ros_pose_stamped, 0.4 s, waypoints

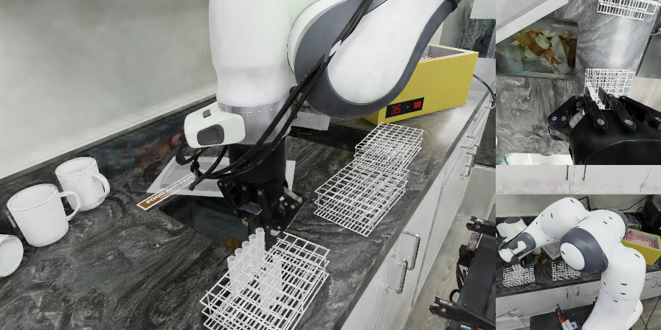R 393 405 71, -1 0 -100, -98 -22 0, 27. Camera 105 671 414, 66 -57 -49, -68 -73 -7
pose: {position: {x: 0.3931, y: 0.4052, z: 0.0706}, orientation: {x: 0.780, y: -0.626, z: -0.003, w: 0.000}}
gripper: {position: 0.0268}

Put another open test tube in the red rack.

pose: {position: {x: 0.3958, y: 0.4084, z: 0.0705}, orientation: {x: 0.778, y: -0.628, z: -0.001, w: 0.000}}
gripper: {position: 0.0267}
